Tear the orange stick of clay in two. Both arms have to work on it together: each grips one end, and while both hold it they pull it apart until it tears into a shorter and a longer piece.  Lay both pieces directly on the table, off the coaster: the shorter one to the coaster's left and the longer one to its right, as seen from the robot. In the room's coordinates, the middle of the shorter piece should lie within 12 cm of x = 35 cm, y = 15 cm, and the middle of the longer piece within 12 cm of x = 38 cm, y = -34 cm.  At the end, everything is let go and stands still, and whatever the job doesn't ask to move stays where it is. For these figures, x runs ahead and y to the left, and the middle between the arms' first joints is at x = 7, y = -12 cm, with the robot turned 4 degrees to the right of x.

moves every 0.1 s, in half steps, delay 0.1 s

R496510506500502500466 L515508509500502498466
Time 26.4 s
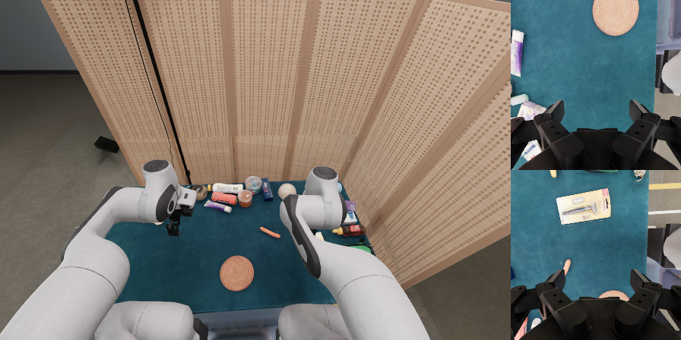C546 R552694357502600500499500400085e549609238 L427692359499600499497499400085e425608241

R493518514500504502466 L531514516500504496466
R484538527500508504469 L562530532500508494469
R480548535500510506479 L578538541498510492478
R475562543500512504488 L597548552498512492486
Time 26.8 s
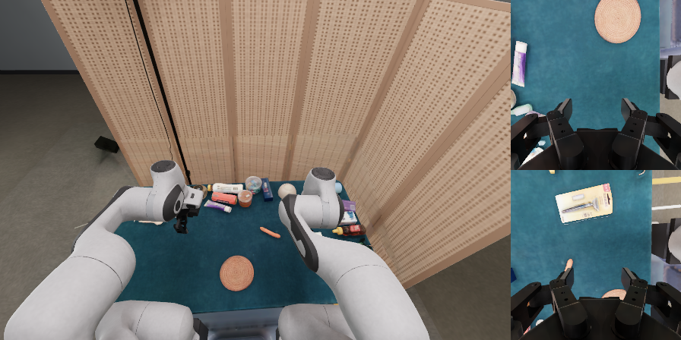C546 R551699360500600500495500400059e549607243 L435696363502600499493499400060e425606247

R473566544502514504500 L603552556499512490495
R473568546502514506500 L609556559499512490500
R473568544502512506500 L607556557499510490500
R475566545502512506500 L605556556499512490500
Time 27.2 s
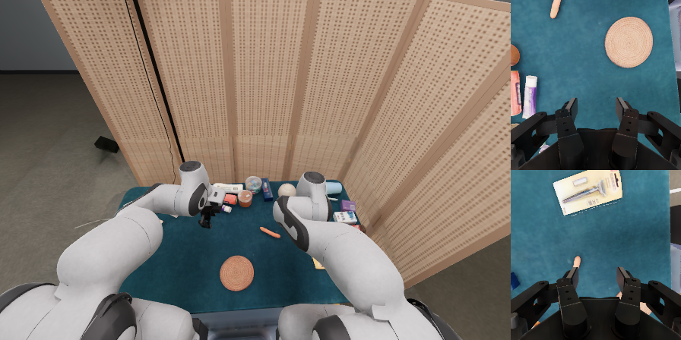C546 R546710368497600501486500401051e549602256 L454706372508600498485499401051e425601263

R473568544502514506500 L605558555499512490500
R475570543500514506500 L603564552497512490500
R477570541500512506500 L601566554497512490500
R475572541502512506500 L601570552497512490500
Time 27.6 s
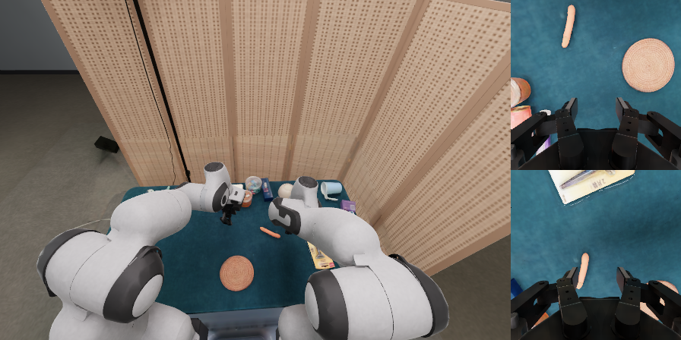C546 R541726377492600502476500403051e549601276 L478720384515599495475499403051e432602288

R476572537504514506500 L599572552499512490500
R478576533502514504500 L595578546499512490500
R480576531502512506500 L592584544497512490500
R482570527502510506500 L576586535497512490500
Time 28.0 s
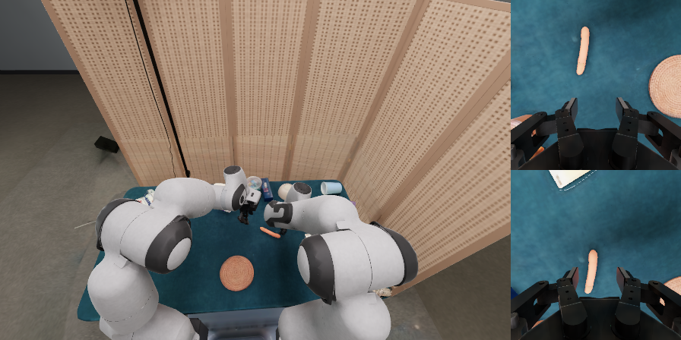C546 R537739383489599503467500405051e549602292 L495733392520598493468500405051e439608308

R487566521504510504500 L566584530497510490500
R489552513502508502500 L543570517498508494500
R489544509502506502500 L531560510498506496500
R494526506 L516540505
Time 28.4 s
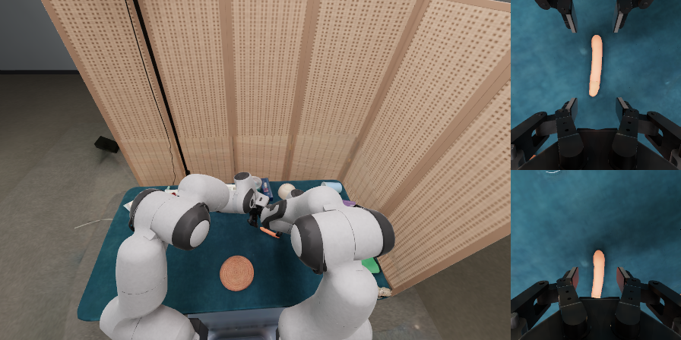C546 R534754387487599506460500408051e547607307 L509752398525596489460500408051e445619325

R498518504 L510528503
R498508502 L504512500
R500504504 L504502500
hold
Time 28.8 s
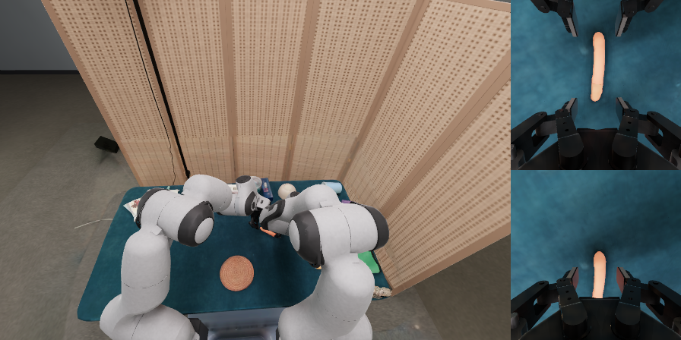C546 R534757387487599506459500409051e547609310 L510757398526596489460500409051e447623328

hold
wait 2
R500512496500504502500 L506512496498504498500
R502522492 L512522495
R502534492500504500500 L514534495500504498500
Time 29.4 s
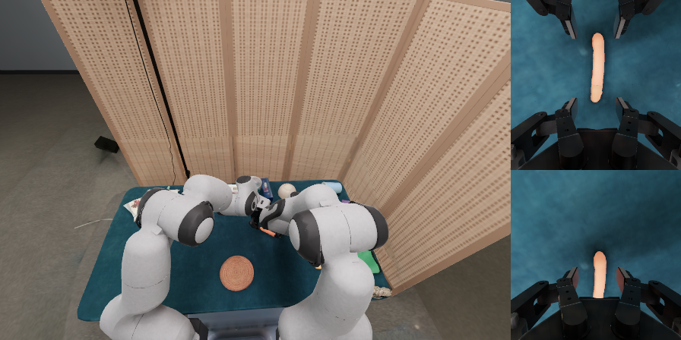C546 R534758387486599506458500409051e547609311 L510757398526596488458500409051e447623328

R502538494500506500500 L514538497502504500500
R498532498 L510532497
R498524500 L506524500500502500500
R500512502502500500460 L502514502500502500460
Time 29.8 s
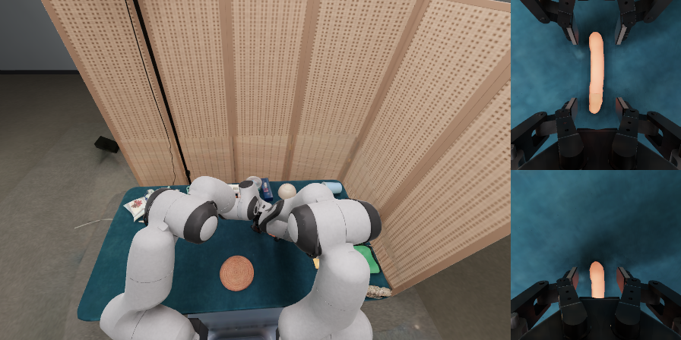C546 R534765386486599506455499410051e548612317 L513765396526596487456500410051e449627332

R500508502502500500460 L500510502500502500460
R500504500500500500460 L500506500500500500460
R500504500500500500462 L500504502500500500461
R500500502500500498471 L500502502500500500469
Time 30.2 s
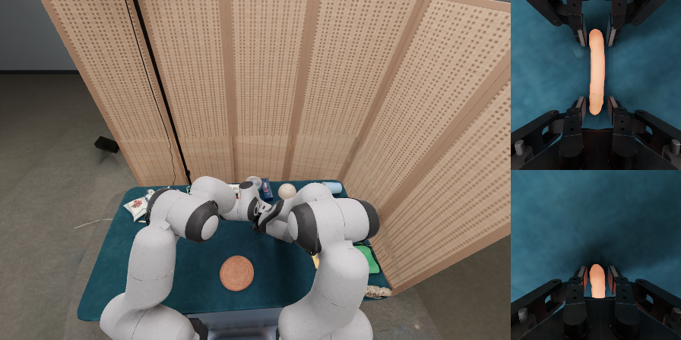C546 R534767386486599507455500410025e548613319 L513766396526596487455500410026e449628333

R500500500500500498480 L500502502500500500478
R500500500500500500484 L500502500500500500487
R500500500500500500485 L500502500500500500487
R494486500500500500485 L494486498500500500487
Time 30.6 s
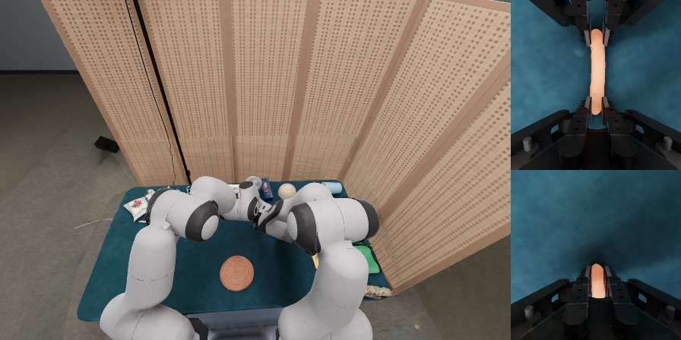C546 R534767386486599507455500410015e547613318 L513766396526596487455500410013e449628333

R488472497 L490472497
R479454487 L466454494
R477448479 L446450493
R484460467 L422460497
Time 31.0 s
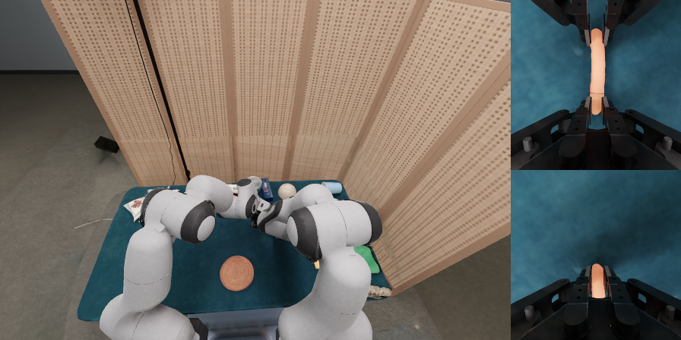C546 R531761385486599507455500410015e546610313 L509761396526596487455500410013e446624330

R494470464 L412470505
R506482462 L411482507
R510486463 L415486509
R518494467 L427492510
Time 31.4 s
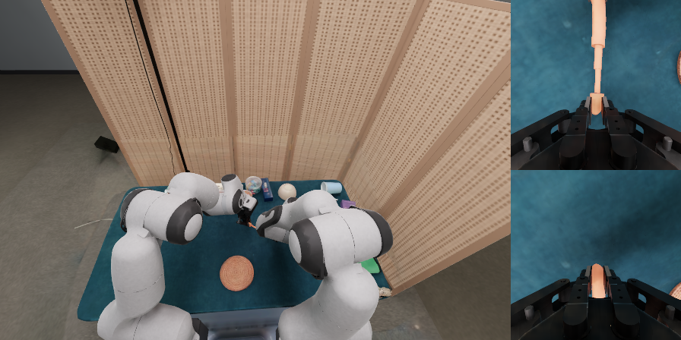C546 R530755378486599507456500410015e546606304 L492755398526596487456500410013e439619326

R524498471 L435496512
R517500485 L468498506
R504498494 L492498500
R496498500 L506498496
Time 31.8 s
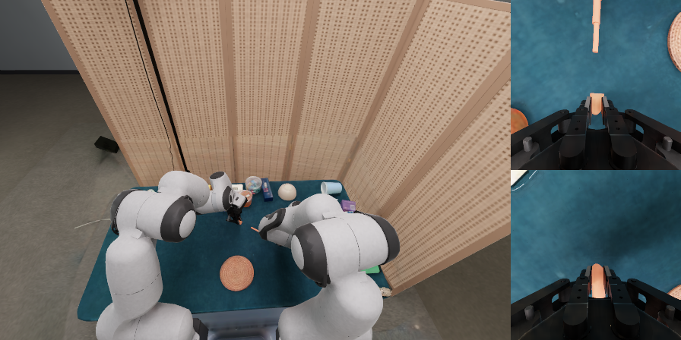C546 R534755374486599507456500410015e546605301 L481755400526596487455500410013e435618325

L504498498
hold
hold
hold
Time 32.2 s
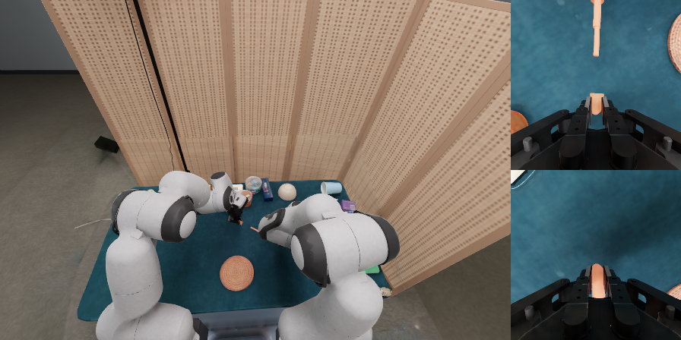C546 R533755374486599507456500410015e546605300 L482755400526596487455500410013e435617325

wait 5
R506498498500498500490 L479498491
R512496495500496500490 L459496483
R523494485500490500490 L424494461
R529496478500488500490 L409494448
R532498470500486500490 L398498428
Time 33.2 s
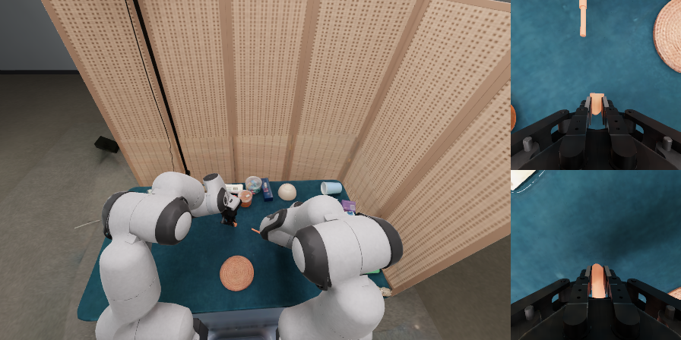C546 R536754372486599506460500408015e547604298 L471754395526596487456500410013e433614321

R532502468500484500490 L397498422
R530504466498484502490 L399502414
R528506468498486502490 L403502414
R526510468500486500490 L407506410
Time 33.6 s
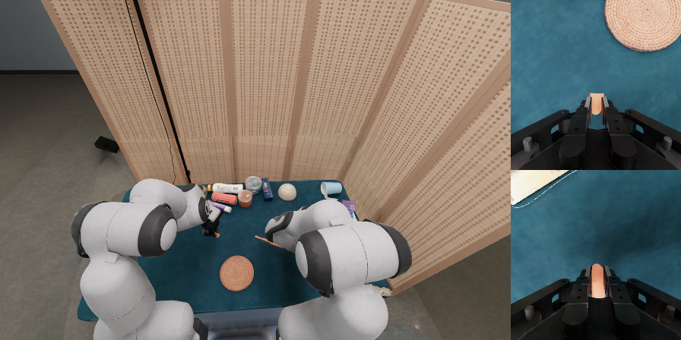C546 R542755365485599505470500405015e548603295 L450754378526596487456500410013e428607309

R524514467500484500490 L409508408
R524522469500484500490 L410514404
R524524473500484500490 L412516404
R519530481500488500490 L421522413
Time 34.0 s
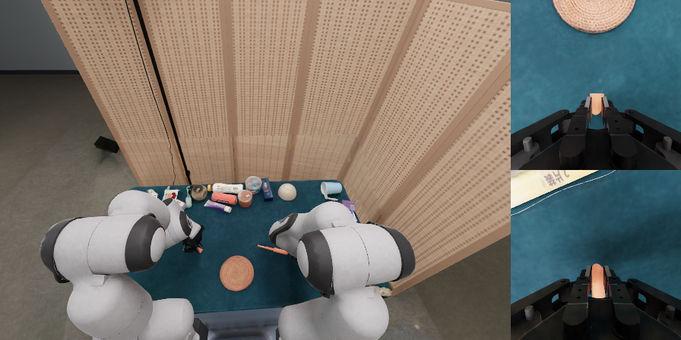C546 R547758359485599503481500402015e549603295 L431756359526596487456500410013e425604299

R513530483500490500490 L429524421
R508526493500492500490 L446528441
R504522496500494500490 L457528455
R502516500 L475526476
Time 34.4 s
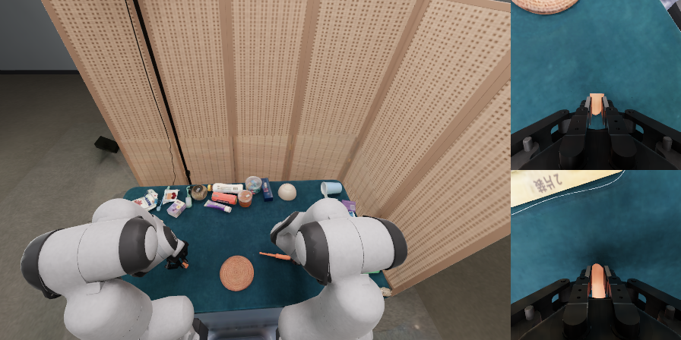C546 R549763355485599502488500401015e549604300 L418761344526596487456500410013e422603296

R502514500 L485526485
R502510502 L492518496
R502512502 L496512500
R502508504500498502532 L500506504500500500534
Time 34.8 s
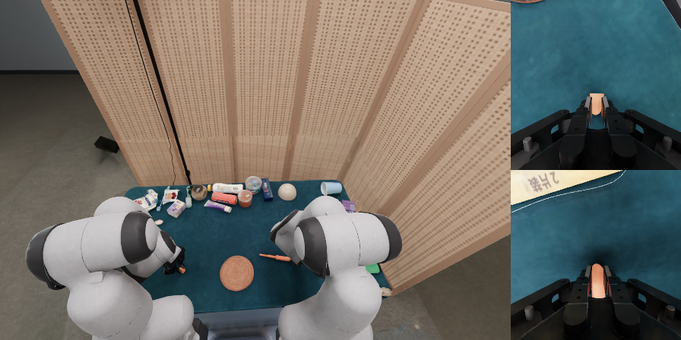C546 R549766355485599502488500401015e549606304 L415765341526596487456500410013e420604300

R500506504500498502532 L500504502500500500534
R500500504500500500532 L500502502500502500533
R498498502500500500522 L500500502500502500525
R500486500500500500514 L500486504500500500517
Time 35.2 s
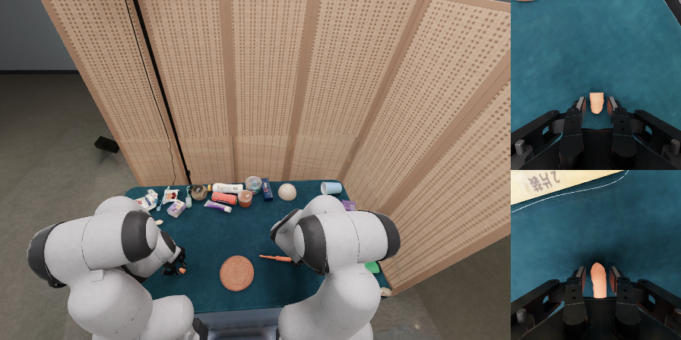C546 R549766355485599502489500401037e549606304 L415766341526596487456500410034e420604300

R502474498500500500505 L498474504500500500509
R504444496 L494442504
R506424496 L488424499
R508414496 L486414501
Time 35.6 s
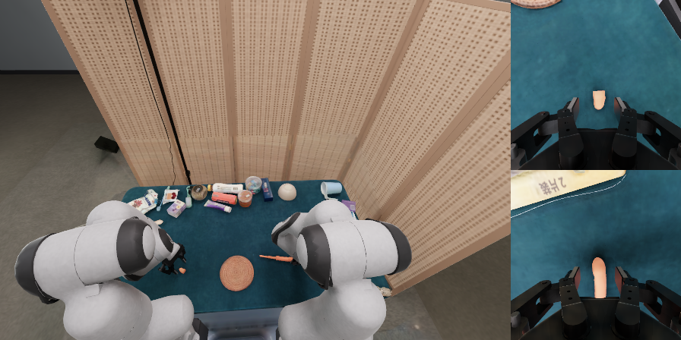C546 R550759355485599502489501401047e549603295 L414758342526596488456500410047e422602291

R508418496 L488418501
R508446496 L492444500
R504464498 L492462502
R502488498 L496486498
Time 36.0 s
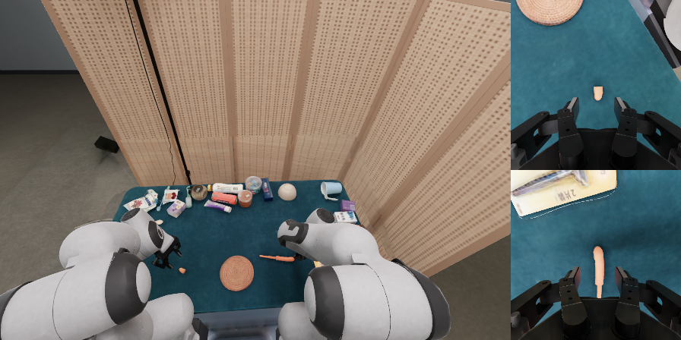C546 R551744355484599502488501401047e549600273 L413744343526596488456501410047e427600273

R502498498 L496496498
hold
hold
hold
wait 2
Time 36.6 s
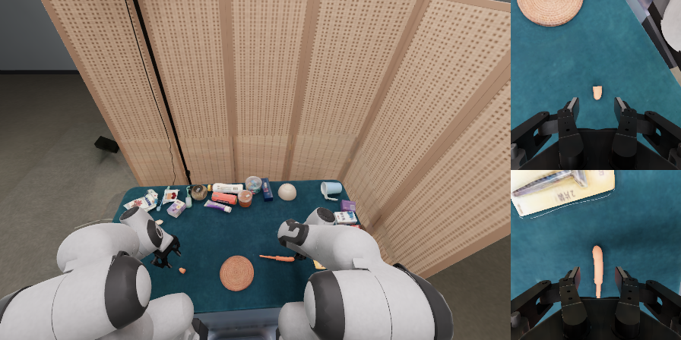C546 R551743355485599502489500401047e549600271 L412743343526596487456500410047e427600272

hold
hold
hold
hold
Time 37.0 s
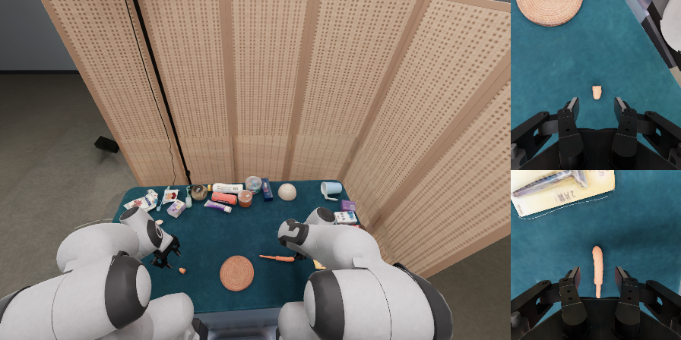C546 R551743355485599502489500401047e549600272 L412743342526596487456500410047e427600272

hold
hold
hold
hold
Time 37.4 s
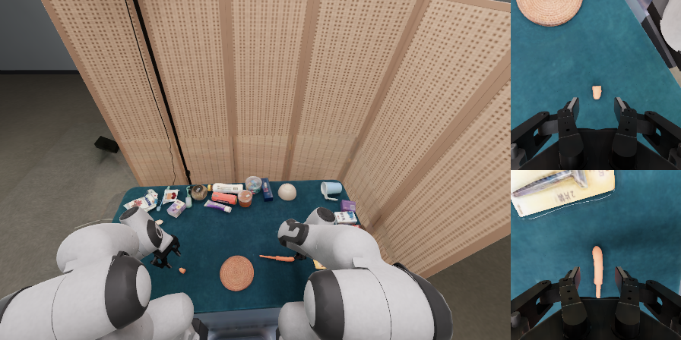C546 R551743355485599502489500401047e549600272 L412743342526596487456500410047e427600271

hold
hold
hold
hold
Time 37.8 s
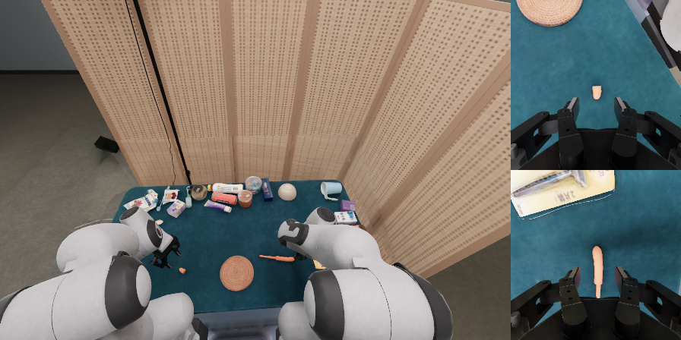C546 R551743355485599502489500401047e549600272 L412743342526596487456500410047e427600271

done
